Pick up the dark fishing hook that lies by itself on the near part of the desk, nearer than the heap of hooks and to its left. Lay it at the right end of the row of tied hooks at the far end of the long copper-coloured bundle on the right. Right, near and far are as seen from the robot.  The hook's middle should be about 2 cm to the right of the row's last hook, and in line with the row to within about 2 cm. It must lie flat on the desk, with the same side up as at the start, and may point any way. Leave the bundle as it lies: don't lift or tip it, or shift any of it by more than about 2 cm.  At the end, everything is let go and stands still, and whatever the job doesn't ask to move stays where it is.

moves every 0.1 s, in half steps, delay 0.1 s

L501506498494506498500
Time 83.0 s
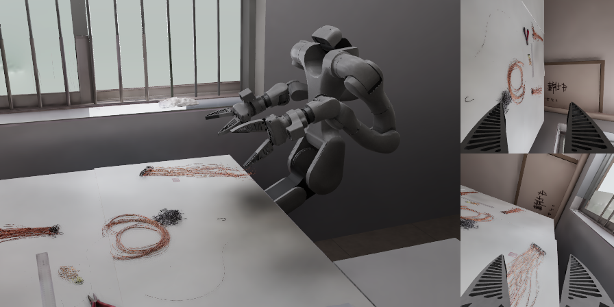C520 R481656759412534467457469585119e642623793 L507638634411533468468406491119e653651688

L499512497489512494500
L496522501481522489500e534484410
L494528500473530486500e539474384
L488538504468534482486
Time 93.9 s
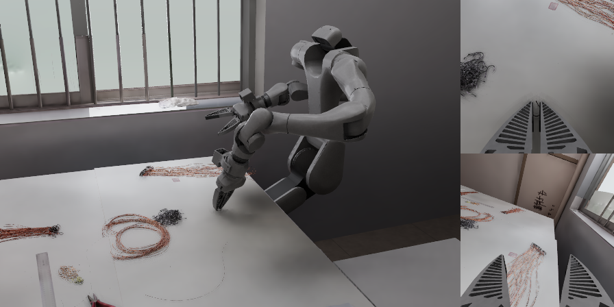C520 R481656759412534467457469585119e642623793 L490701655470589533574500567012e590596604

L500500500500500500523
L500500500500500500513
hold
hold
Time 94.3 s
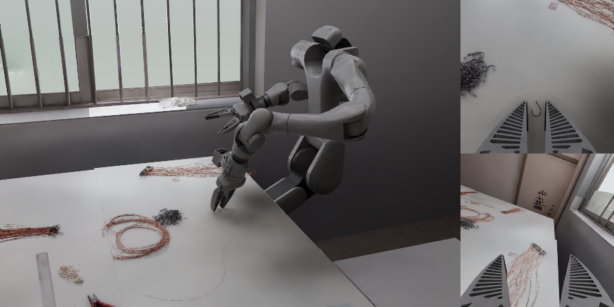C520 R481656759412534467457469585119e642624793 L490701655470589533574500567033e590596604

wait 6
R506498500503490499500 L500492500500496500500
R513496500507482498500 L500486500500494500500
R521488495510470497500 L504474495500486500500
R526486492512460496500 L506466489500482500500
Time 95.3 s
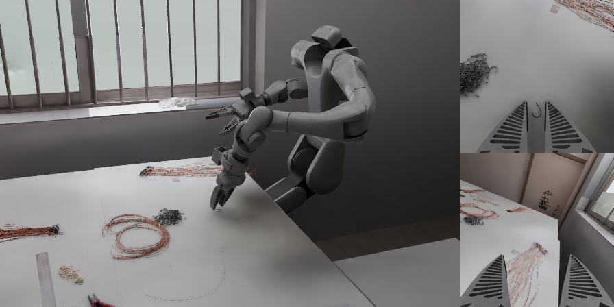C520 R483656759416537461449467579119e640625797 L489698655468589532572501570033e591596604

R531482486514452497500 L516464478501476498500
R535482481516446497500 L520462469501472498500
R534484476516444497492 L528468453499468497500
R532486471514444497492 L533474444499468497500
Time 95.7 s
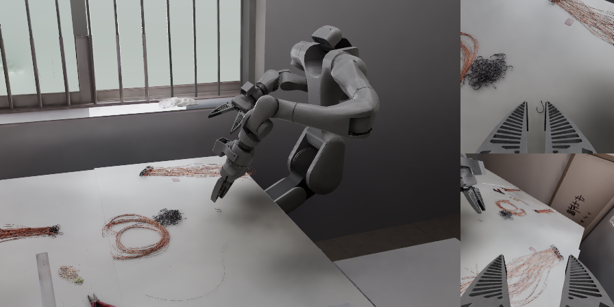C520 R490654758435545439424463554117e629633812 L490689650461588527558501582033e597593603

R531488460512442496487 L539484431499466497500
R530490451512442496492e367492622 L543488422499464497500
R528494427512444491480e344470622 L546494414499464497500
R534506406514444484484 L544496414499464497500
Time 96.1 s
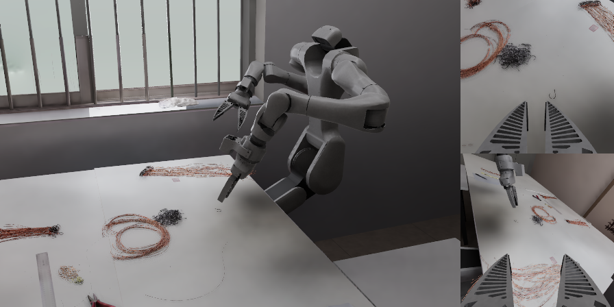C520 R497653749464553423408464518097e604637832 L496684637456588517536500593033e608587603

R526516386514458478475 L540500417499468497500
R510518376513472477484 L537502420500470500500
R496524375513484477478e298442513 L544520437501474496500
R481526381514494479487e299428492 L558542451503474491500e537524509
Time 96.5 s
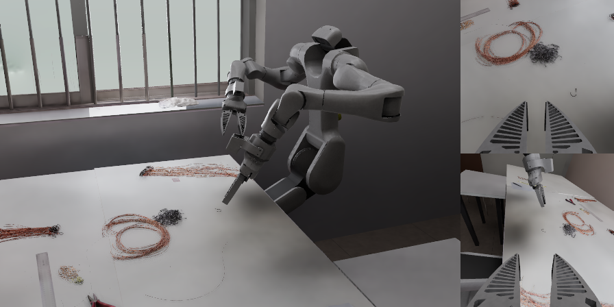C520 R504657724497561421402482490062e568631843 L498678621450586506516503599033e617581605

R468530387516500485483 L556550469504480489500e526534505
R455526382515506488491 L543542488505490491500
R447528370517510487490e334552347 L520520497504496495500
R448534348518510485495e341572298 L513514500e503538499
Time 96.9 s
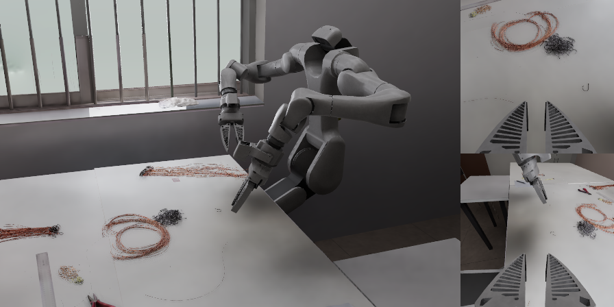C520 R504666705507567426401498489039e537625835 L505683615452588502505501600033e622586606

R456538325521504488500e347558269 Le503542499
R460538320524500494500e366524263 L494494500
R460536333525492502500e390482284 L497496497
R460532358523488506500 L500498494
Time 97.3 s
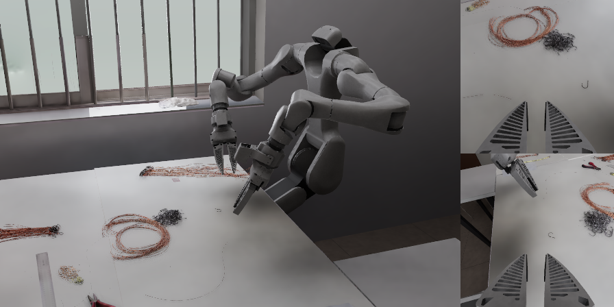C520 R499680679512577437401510493035e516634801 L506684615454589502505500600033e622591606

R465542383526478511500
R473554392528468516500
R470534413522466521500
R475518434516466521500 Le502512501
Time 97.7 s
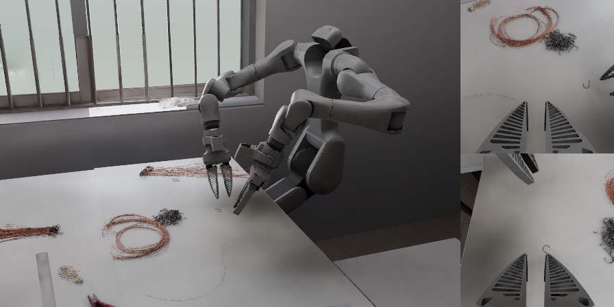C520 R495694659516589457403507478035e505623771 L506684615454589502505500600033e622591606

R486510457512474515500 Le502512501
R490506469507480511500
R495502483504490506500
R496498492
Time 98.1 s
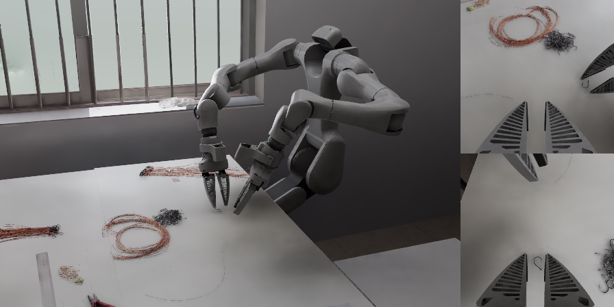C520 R492698651514593467407501462035e504614756 L506684615454589502505500600033e622592606

hold
hold
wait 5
R500506500500498500487
R500512500500498500487
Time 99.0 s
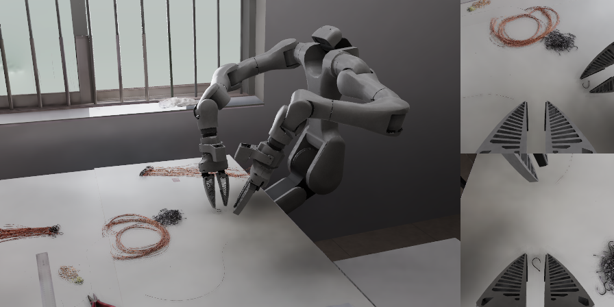C520 R492698651514594468408500462031e504613755 L506684615454589502505500600033e622592606

R500512500498500499495
R502512501
R502512501
R501506496
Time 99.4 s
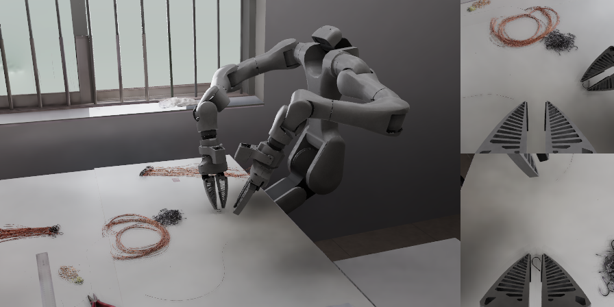C520 R492700651514593467408500461021e504614755 L506684615454589502505500600033e622592606

R501506498
R501506498
R501506498
R499506497
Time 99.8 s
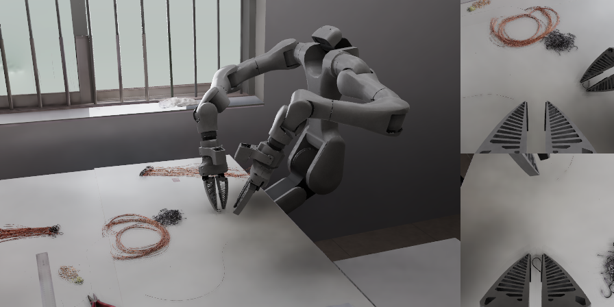C520 R492701651514593467408500461021e505615755 L506684615454589502505500600033e622592606

R499506497
R500506500
R502506501
R500504500
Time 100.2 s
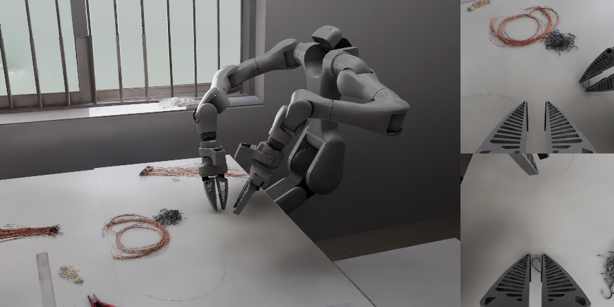C520 R492701651514593467408500461021e505615755 L506684615454589502505500600033e622592606

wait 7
R500502500
hold
hold
hold
hold
hold
R500502500500500500488
R500502500500500500488
R502502501500500500495
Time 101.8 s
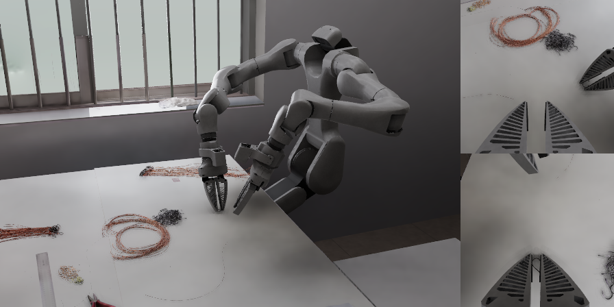C520 R492702651514593467408500461015e505615755 L506684615454589502505500600033e622592606

R502502501500500500495
R502502501500500500495
R502502501500500500505
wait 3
R502494501
R502486501
R484478515504500501500
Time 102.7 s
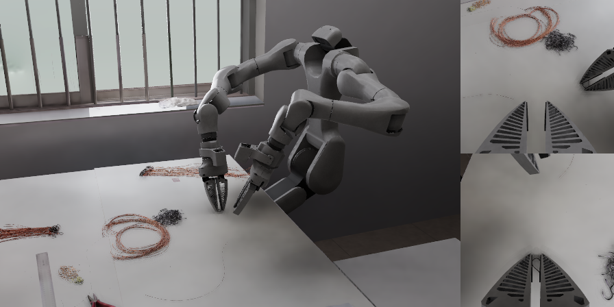C520 R492702651514593467408500461015e505615756 L506684615454589502505500600033e622592606

R468472531506500502500
R441468558507502505500
R424462575509502505500
R409460595509504505500
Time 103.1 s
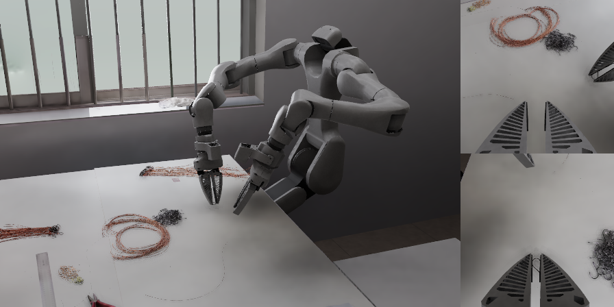C520 R485697659512595471408500461015e501611760 L506684615454589502505500600033e622592606

R402458603507504505500
R398466612505506504500
R400470613505508504500
R403476616503510503500
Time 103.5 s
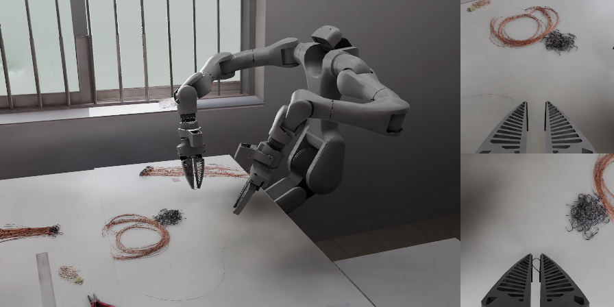C520 R467691680509596475407500463015e496604773 L506684615454589502505500600033e622592606

R405478617501512503500
R407486622502514501500
R409488623502516501500
R409492624500518500500
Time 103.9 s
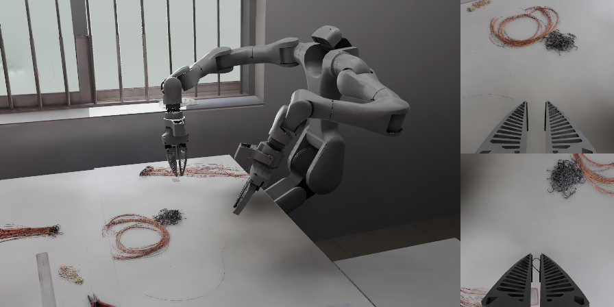C520 R449689703506597476404499471015e495601787 L506684615454589502505500600033e622592606

R411496625498518499500
R414504627496520499500
R419510626496522499500
R423516627494526500500
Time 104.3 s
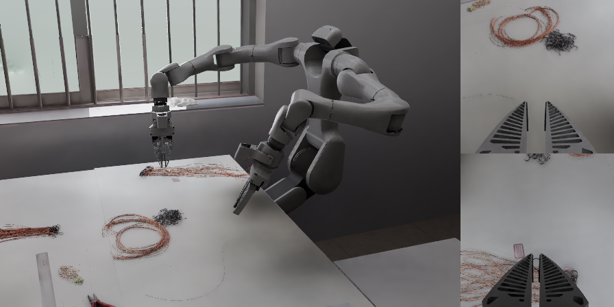C520 R432689727503597474401499483012e497601798 L506684615454589502505500600033e622592606

R425520626492530499500
R437526611490530499500
R450526593488528498500
R466522566488522498500
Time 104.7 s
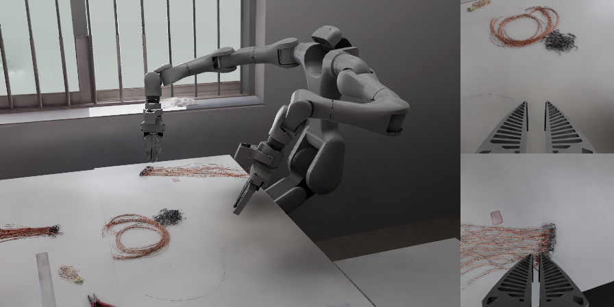C520 R417693751498595469400499502012e499604803 L506684615454589502505500600033e622592606

R477520547490518499500
R489510519494510500500
R496502505e501494504
R498496493
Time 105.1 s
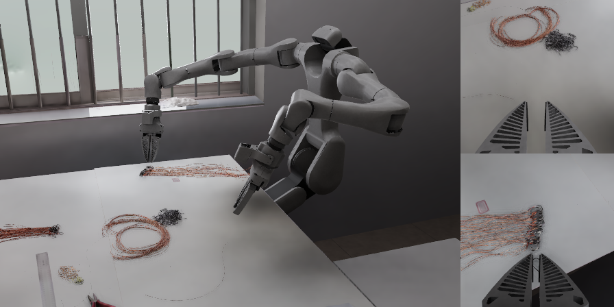C520 R414697760496594465401500512012e500606805 L506684615454589502505500600033e622592606

R494488494
R496490494
R498494495
R498494495
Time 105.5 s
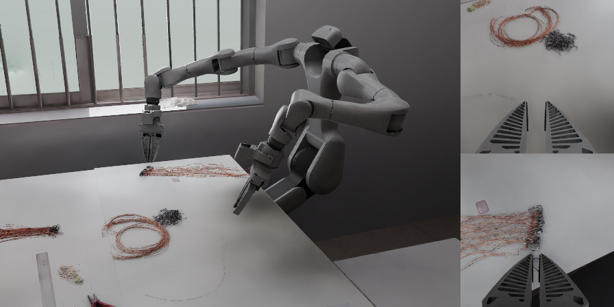C520 R414697760495594465401500512012e500606805 L506684615454589502505500600033e622592606

R498496495
R499496496
hold
hold
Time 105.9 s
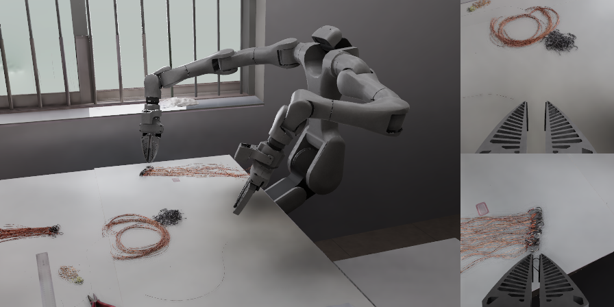C520 R413696759495593464401500512012e500605805 L506684615454589502505500600033e622592606

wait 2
R503504499
R503508497
R503512497
R506514496
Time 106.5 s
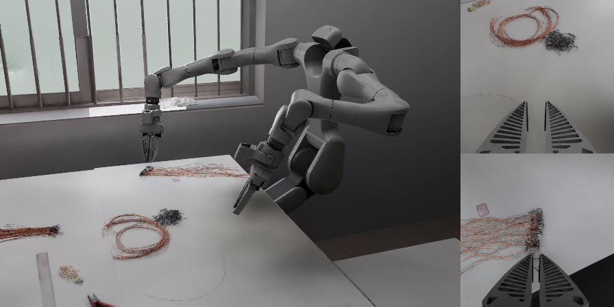C520 R413697758495593464401499512012e500605805 L506684615454589502505500600033e622592606

R506512496
R505514498
R503516499
R504516499
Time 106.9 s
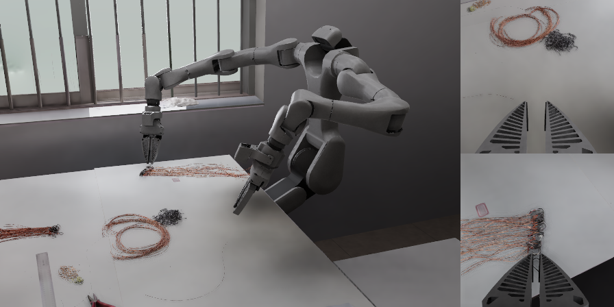C520 R414698757495593464401499512012e500606805 L506684615454589502505500600033e622592606

R503514499e498496499
R503512499e498494499
R494502498
R496504499
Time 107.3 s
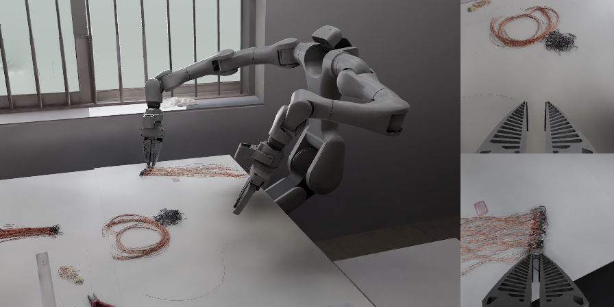C520 R415701757496593464401500512012e500606805 L506684615454589502505500600033e622592606

R497504501
R499504502
R501504503
R501504503
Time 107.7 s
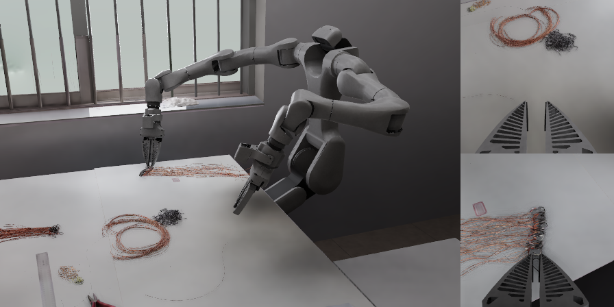C520 R414701757495593464401500512012e500606805 L506684615454589502505500600033e622592606

R502504501
R502504501
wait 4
R500500500500500500514
R499500502500500500506
hold
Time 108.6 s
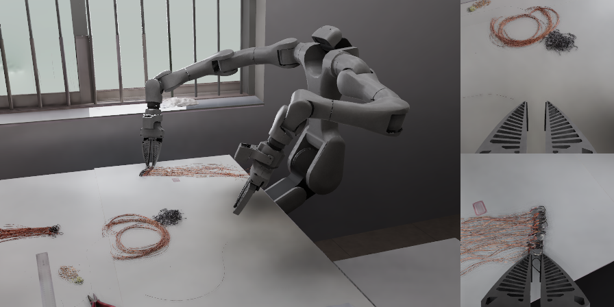C520 R414701757495593464401500512018e500606805 L506684615454589502505500600033e622592606

hold
hold
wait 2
R502488501
R503476503
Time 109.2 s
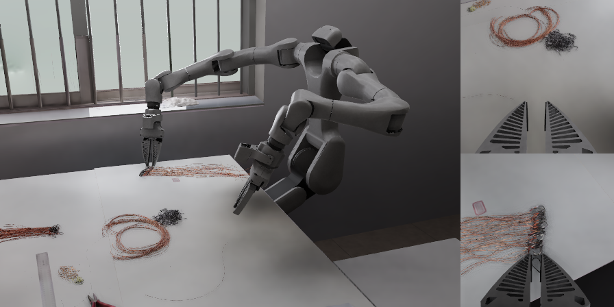C520 R414701757495593464401499512017e500606805 L506684615454589502505500600033e622592606

R509452510
R515434516
R520428520
R524432521
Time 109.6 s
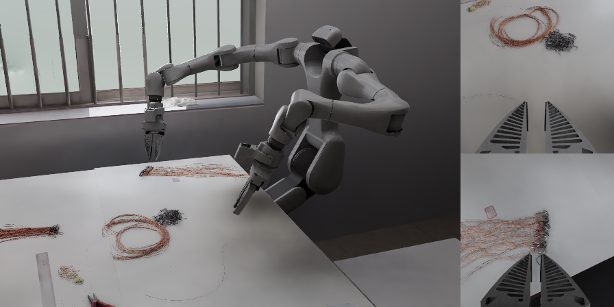C520 R418692758496593464401500512017e502601812 L506684615454589502505500600033e622592606

R522448521
R517462519
R506480513
R499492508
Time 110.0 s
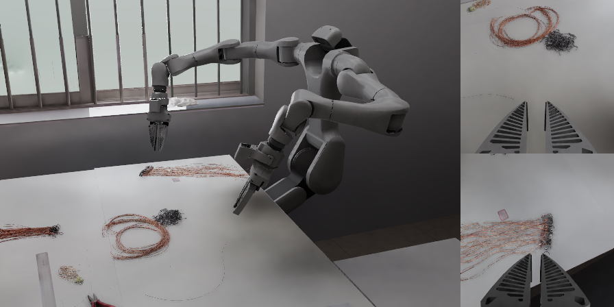C520 R422683760496593464401500512017e505597819 L506684615454589502505500600033e622592606

R498498506
R499498504
R499498504
hold
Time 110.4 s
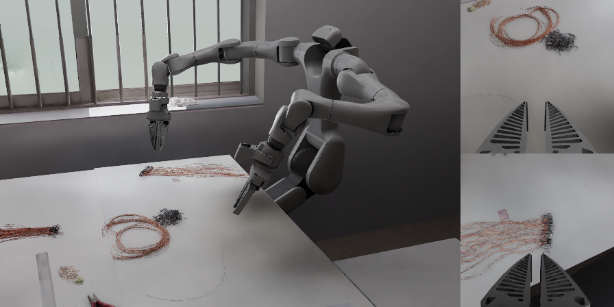C520 R422683761495593464401500512017e505596820 L506684615454589502505500600033e622592606

hold
hold
hold
hold
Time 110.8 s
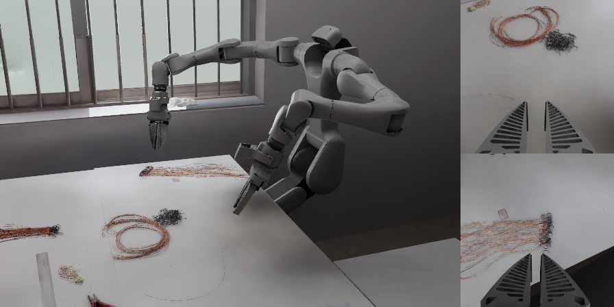C520 R422683761495593464401500512017e505596820 L506684615454589502505500600033e622592606

hold
hold
hold
hold
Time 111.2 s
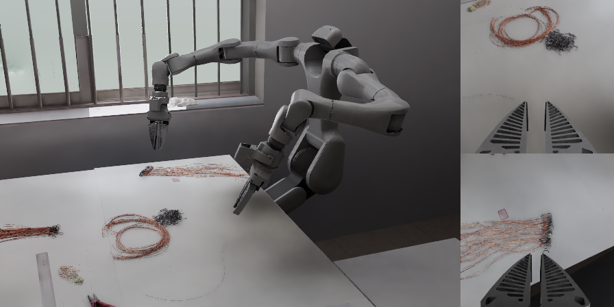C520 R422683761495593464401500512017e505596820 L506684615454589502505500600033e622592606

hold
hold
hold
hold
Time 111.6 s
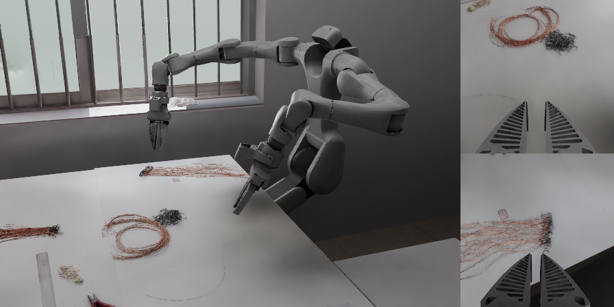C520 R422683761495593464401500512017e505596820 L506684615454589502505500600033e622592606

done
